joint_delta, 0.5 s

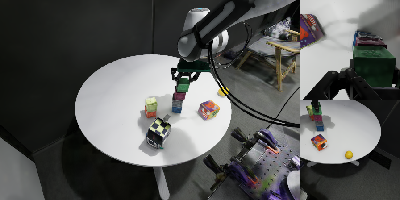R joints 11 27 -13 -118 10 144 31, 593 -28 189, 0 0 -100, 65 76 0, 54. Camera 228 486 687, 55 -45 -71, -62 -78 1

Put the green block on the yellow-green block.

R521479498519485462509459
